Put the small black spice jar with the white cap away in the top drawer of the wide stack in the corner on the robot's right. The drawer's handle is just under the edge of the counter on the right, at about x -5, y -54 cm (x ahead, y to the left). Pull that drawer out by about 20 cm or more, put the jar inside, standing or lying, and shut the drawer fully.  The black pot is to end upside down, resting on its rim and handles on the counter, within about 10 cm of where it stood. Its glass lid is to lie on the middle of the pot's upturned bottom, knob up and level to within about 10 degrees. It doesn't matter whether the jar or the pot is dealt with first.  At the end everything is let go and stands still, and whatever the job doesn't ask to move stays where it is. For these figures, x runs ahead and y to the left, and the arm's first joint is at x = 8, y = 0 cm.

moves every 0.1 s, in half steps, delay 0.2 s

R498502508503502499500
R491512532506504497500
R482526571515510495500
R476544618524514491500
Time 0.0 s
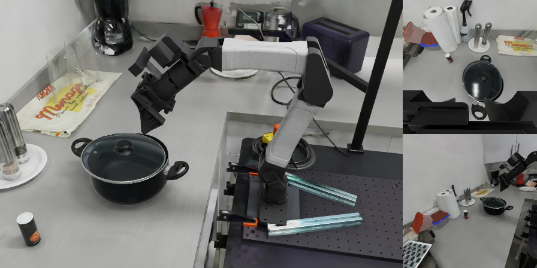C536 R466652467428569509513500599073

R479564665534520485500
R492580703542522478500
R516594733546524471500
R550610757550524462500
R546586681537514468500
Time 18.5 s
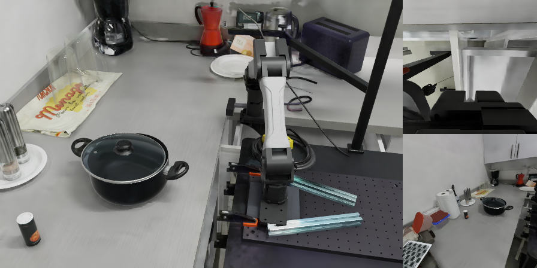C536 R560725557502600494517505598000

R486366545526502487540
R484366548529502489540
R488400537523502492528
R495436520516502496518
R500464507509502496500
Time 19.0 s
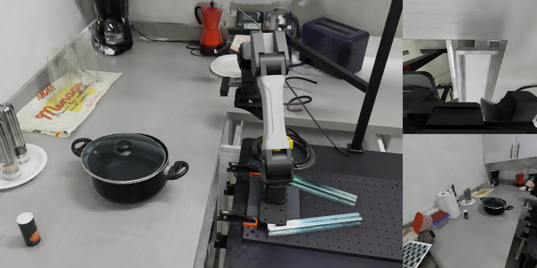C536 R556705564509599507517491598066

R502478504506502497500
R503478506506502497500
R502478508508500498500
R500478507507500500500
R499480509507500500500
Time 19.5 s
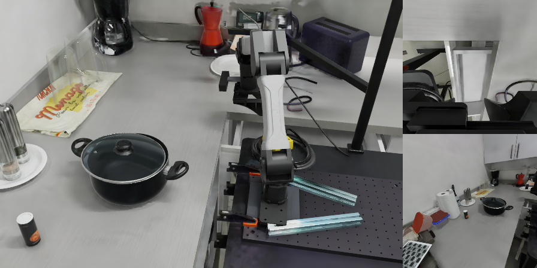C536 R556701565511599509517489598075

R499488506
R498496503
R498502503
R498502503
R498502503
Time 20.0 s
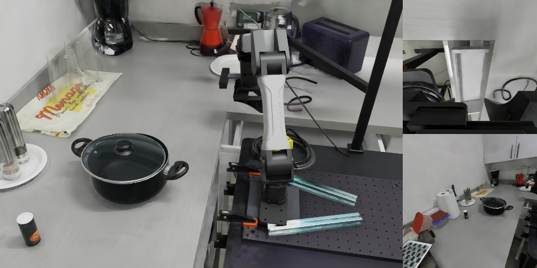C536 R556698566512599512517486597075

R499502502
R499502502
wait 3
R493502500
R470498504503498502500
R435492509507496504500
R391486513512494507500
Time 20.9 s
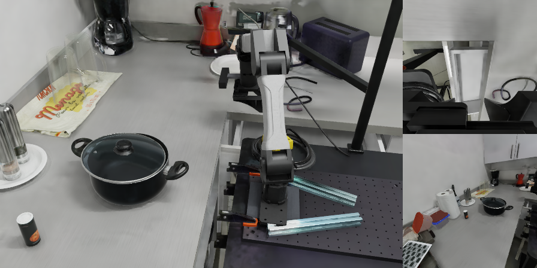C536 R556698566511598513517485597075

R352476512518494513500
R317464510522494517500
R289454498525494524500
R262444481528494532500
R242440451525494540500
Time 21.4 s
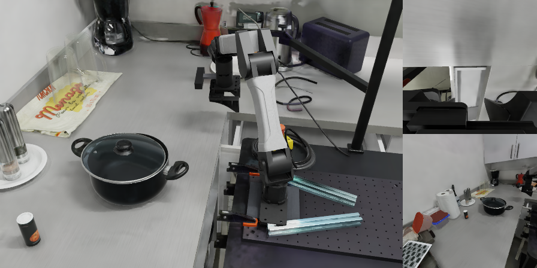C536 R530696566506598520510479597075

R227436417520492546500
R221432383514492552500
R312448417508498542500
R318446391502498545500
R316440359496498546500
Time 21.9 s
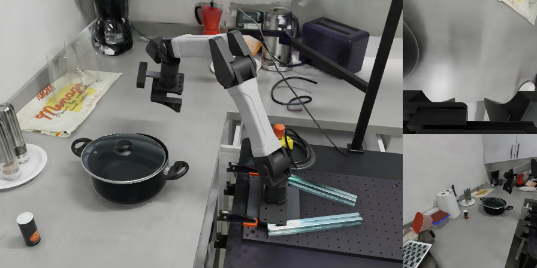C536 R476687550482593533502467594075

R290428308491492552500
R333438344492492542500
R342432317486488545500
R365430305480492544500
R373424272472490544500
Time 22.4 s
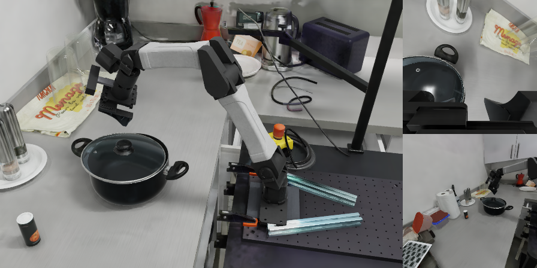C536 R439679516457586527500470595075

R404434322477492535500
R416430304474488533500
R437430309470490531500
R448428302469490530500
R462428294468486528500
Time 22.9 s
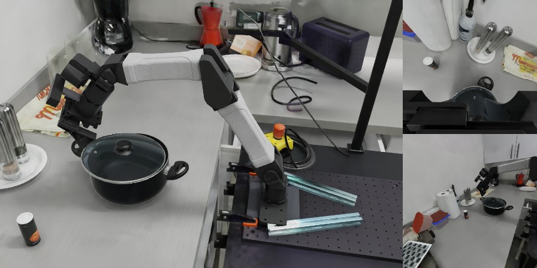C536 R419669475439578511495482598075

R475430310470486524500
R486440360473490519500
R489452420479496516500
R490464473487502511500
R492474498492504507500
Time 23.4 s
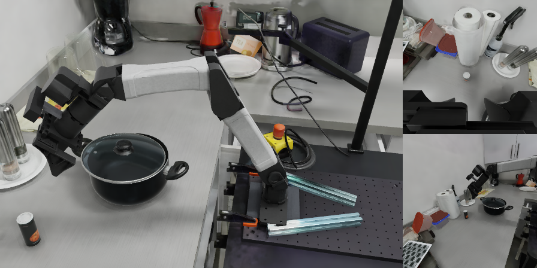C536 R414661437429570492485496599075

R494478503494502506500
R494478503496502507500
R494478503497500505500
R495478504497500505500
R495480504
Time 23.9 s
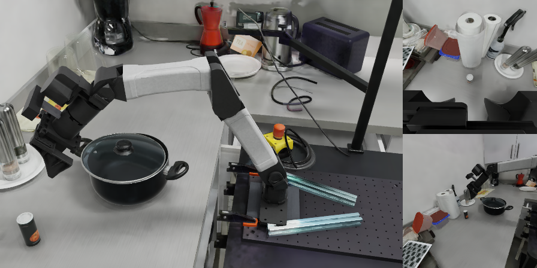C536 R414660435428569491487499599075

R498488503
R500494504
hold
hold
hold
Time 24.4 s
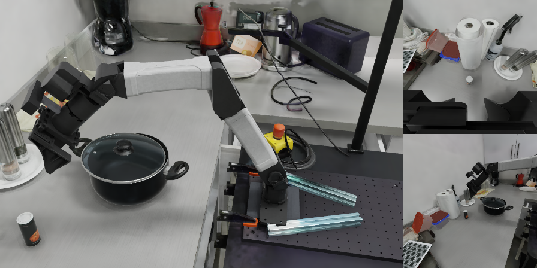C536 R413657436426567491487500599075

hold
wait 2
R477514496498500511500
R453524494498500524500
R445548491497500526500
R447570492497500521500
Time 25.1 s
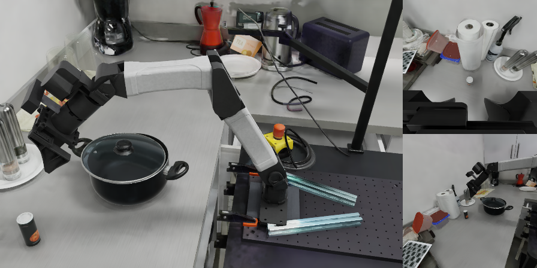C536 R412657435425565490487500599075

R449576492498500520500
R449580492498500520500
R449590492497500517500
R451604493499500513500
R451616493498500511500
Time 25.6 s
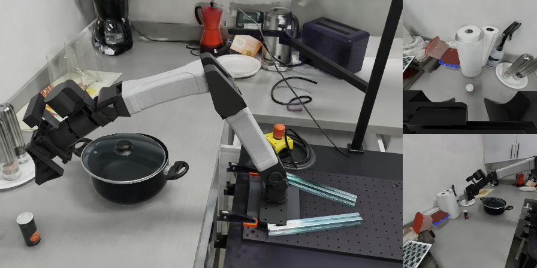C536 R405665434417554489487500599075

R457624494499500509500
R460624493499500509500
R463620492499500509500
R465620493499500509500
R469622494499500506500
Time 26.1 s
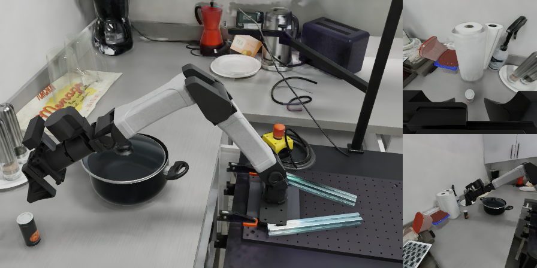C536 R397679433412547488487500599075

R473622494
R478618494
R484600495
R483582497500500496500
R480564495
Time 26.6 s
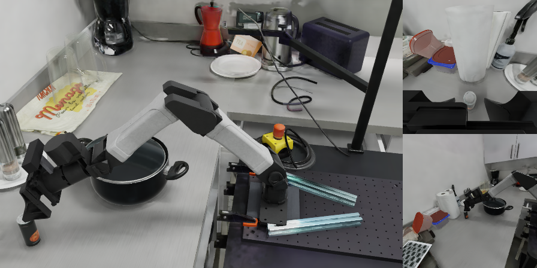C536 R391695432410543488487500599075

R478554494501500498500
R484556495
R490562497501500494500
R495568497502500492500
R495570497501500491500
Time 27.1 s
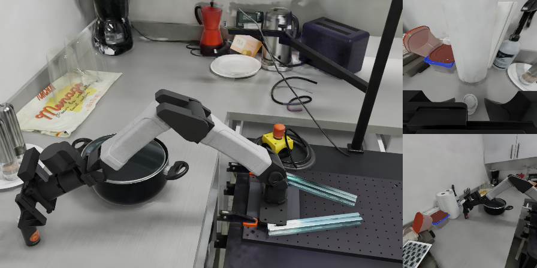C536 R387699432410542488487500599075

R495570497501500491500
R495568497501500491500
R501566498501500491500
R507564500502500489500
R510562499502500489500
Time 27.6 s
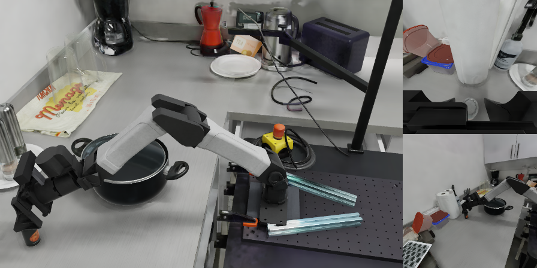C536 R384701431410541488487500599075

R510560499502500489500
R510560499502500489500
R510560499502500489500
R512556500502500489500
R509538501501500494500
R505514499
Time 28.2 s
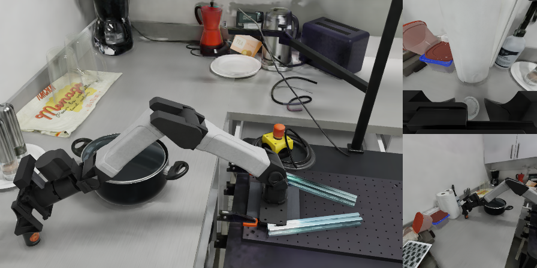C536 R384706431411543488487500599075

hold
hold
hold
R502498501500500500460
R502498501500500500460
R502498501500500500460
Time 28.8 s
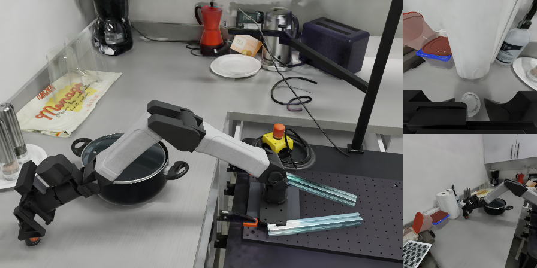C536 R385710432412545488487500599068

R501496498500500500461
R500496500500500500464
R500498500500500500464
R501496503502500501464
R508480502501500498490
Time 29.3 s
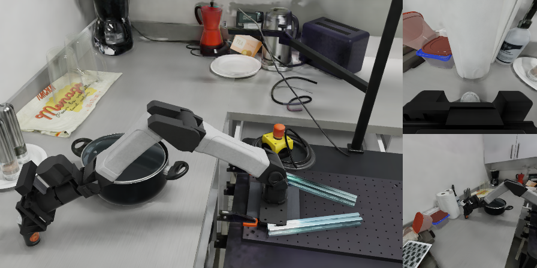C536 R385710431412545488487501599037

R517464503
R523446504500500496490
R523426504
R515406502500500500490
R509392501
R506386501
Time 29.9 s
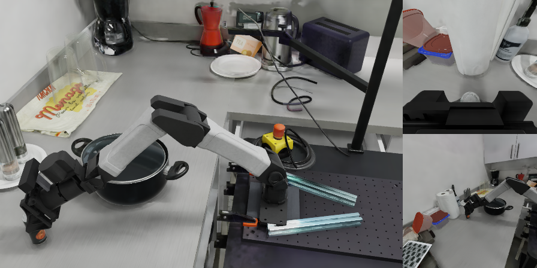C536 R389707432414549488487501599037

R508388502501500503490
R509390501
R506386501
R502378501
R502370501
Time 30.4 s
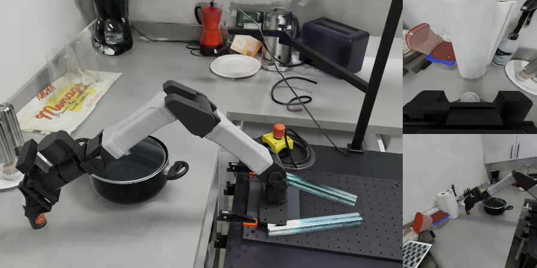C536 R392693432414550488487501599037

R503368499500500507490
R506368501
R508372502
R510376503
R506370501499500509490
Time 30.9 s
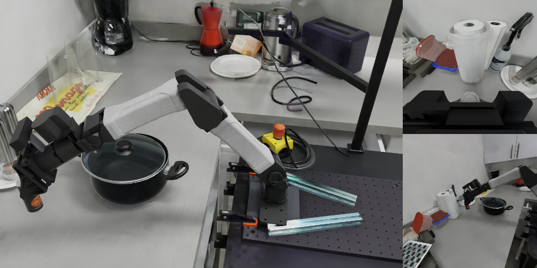C536 R392677433414550488487501599037

R500360500499500513490
R500386500499500513490
R503414502498500511490
R505446503
R506462501
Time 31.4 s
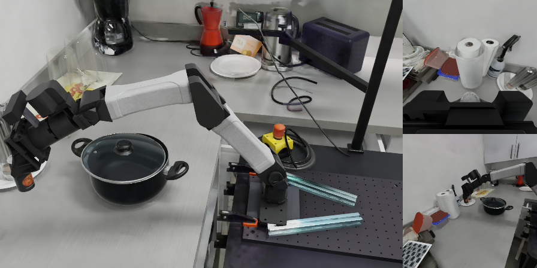C536 R392660432412547488487501599037

R503462499
R500456500500500507490
R497456501499500509490
R497462501500500507490
R500476500
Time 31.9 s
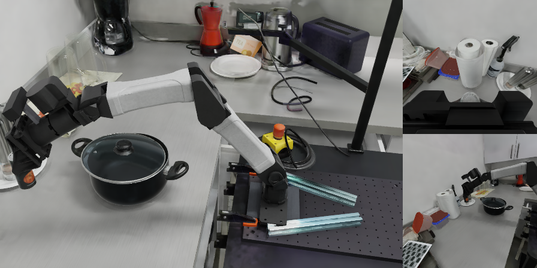C536 R393658433413547488487501599037

R500488500
hold
R501504503
R501504503
hold
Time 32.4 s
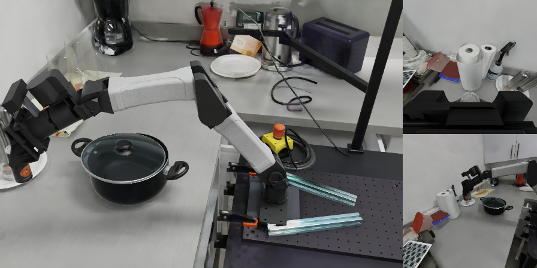C536 R392654433411545488487501599037

hold
R499504509
R500510537504504498490
R501520579509508496490
R505534636517516491490
R514548693522522485490
R529562734527526481490
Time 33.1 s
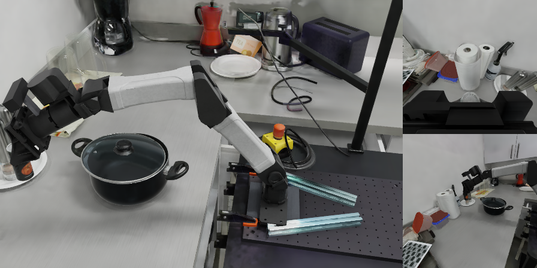C536 R392654437411545490488498599037

R555576762531528474490
R584584779532528468490
R567564688524516475490
R587562693523516472490
R620564709523518467490
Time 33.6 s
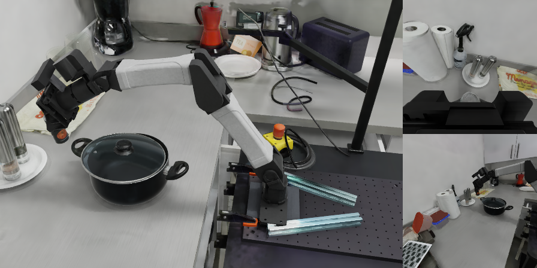C536 R400664487418555517508483598037

R668578746524522458490
R639566691517516466490
R671568700516520461490
R700570689513518457490
R744578686510516450490
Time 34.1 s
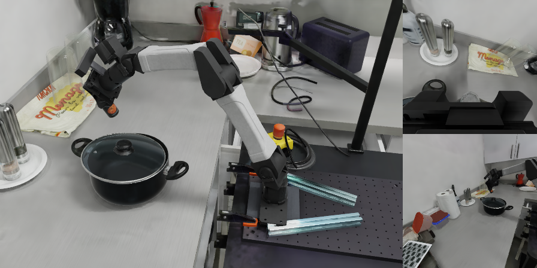C536 R426674533435565538522467592037

R690564630504512461490
R720564627501514459490
R738562607498512460490
R772572589493512457490
R707560557491508467490
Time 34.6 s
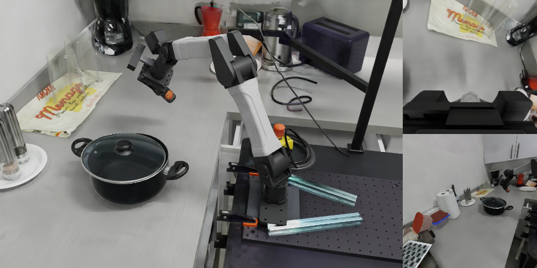C536 R468683567459576551527457586037

R721558544487510467490
R718552522486506469490
R735558501481506468490
R755564483477510468490
R745560468475510472490
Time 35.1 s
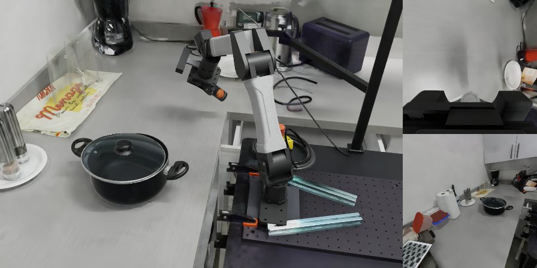C536 R515692581482584551528455585037

R706552455476504477490
R662542448478500483490
R619534449480498486490
R586530455484496491490
R553526464488496493490
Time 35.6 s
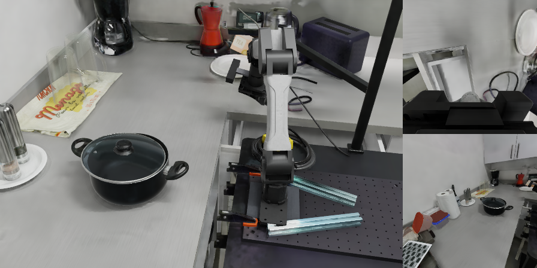C536 R562700576500592540533462586037

R525522473490494497490
R508518482492496498490
R502516485494498499490
R502516485493498500490
R502516485
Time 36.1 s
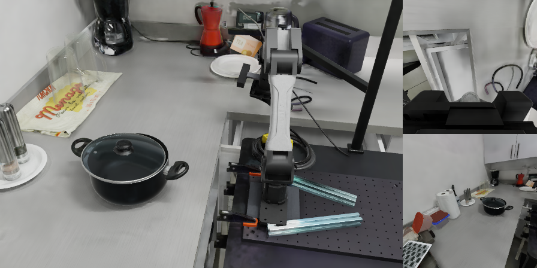C536 R570701573503593537530464588037

R502516485
R503516488
R503514488
R502510492
R500508496
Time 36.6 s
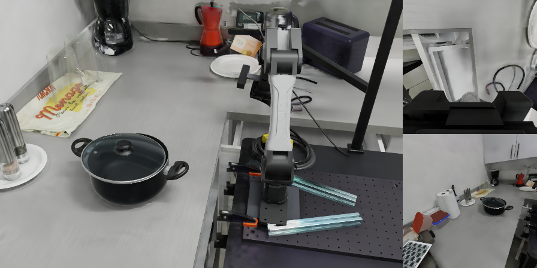C536 R570702572503594535529465589037

R500504500
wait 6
R506526510505496499490
R510550522508492498490
R516574521508490498490
R519590520505490499490
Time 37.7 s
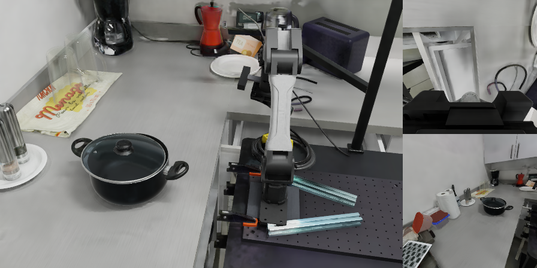C536 R570704571503594535528466590037

R518594517504490498490
R517590519504490498490
R515586522506488497490
R513584521506488497490
R516586521508490498490
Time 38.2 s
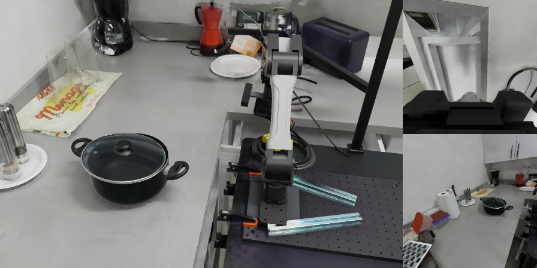C536 R574720571502594534524467591037

R516586521507490500490
R515586522507492500490
R516586525510492499490
R514584529510492499490
R512580535513494498490
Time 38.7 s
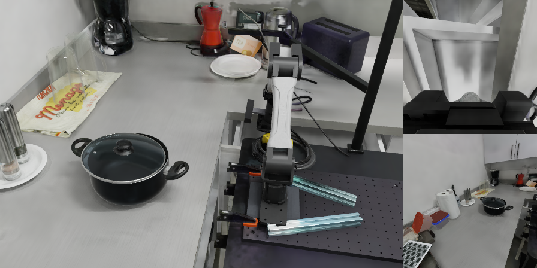C536 R577737572501594534519467592037

R513576537513494498490
R515570543514494499490
R514562540514496499490
R514558536512498500490
R510548531510498499490
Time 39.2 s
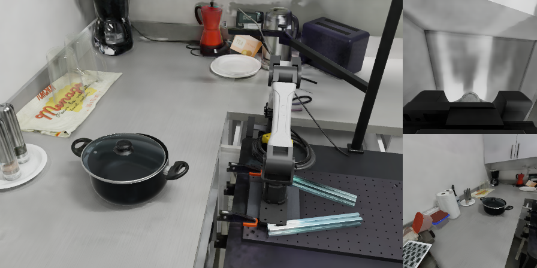C536 R579755573500594534516467593037

R506542529509498501490
R503536523507498500490
R502534517
R500528512504500500518
R498526503502500501518
